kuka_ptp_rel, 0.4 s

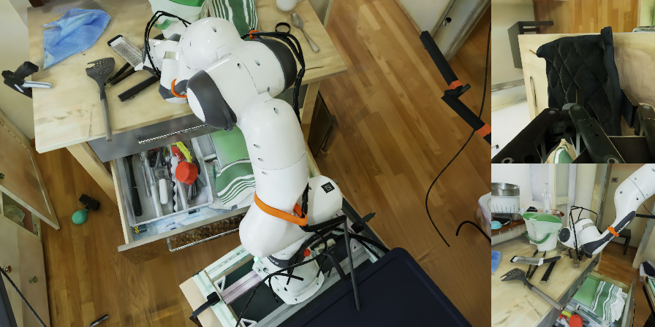R joints -2 25 0 -112 -56 103 50, 526 -216 31, -27 -80 -54, 20 50 -84, 40. Camera -179 247 1040, 37 -25 -89, -55 -83 0

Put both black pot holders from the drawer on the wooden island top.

PTP_REL {A1 2.84, A2 -2.17, A3 1.86, A4 4.05, A5 3.28, A6 -6.53, A7 -2.93}
GRIP(80.3)
